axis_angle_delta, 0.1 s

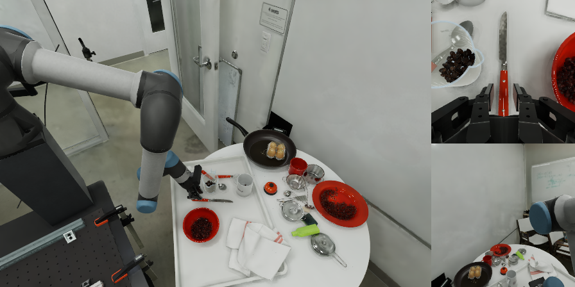R 469 -164 62, 32 -28 -91, -65 -76 1, 28. Camera 175 -684 1019, 42 56 -71, 80 -60 0

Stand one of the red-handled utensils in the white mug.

position: -0.2 0.2 -0.2; rotation: -0.20 0.97 0.13 0.2; gripper: 2.8
